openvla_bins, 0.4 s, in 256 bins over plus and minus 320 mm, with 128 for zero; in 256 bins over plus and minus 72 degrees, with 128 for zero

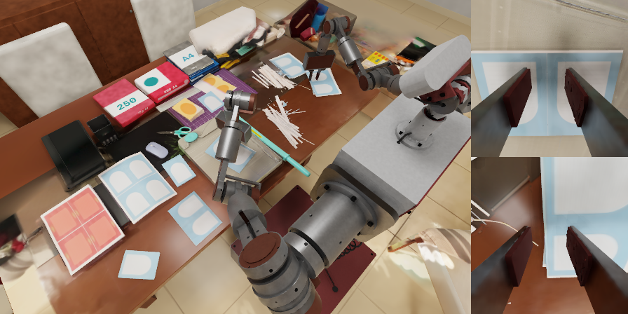R 444 -451 1465, 1 55 84, 99 -13 7, 33. L 1 -75 1182, 8 44 89, 81 49 -31, 32. Camera 1043, 1 -54 -84

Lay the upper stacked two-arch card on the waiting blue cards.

128 128 128 128 128 128 102 137 122 144 128 127 128 100
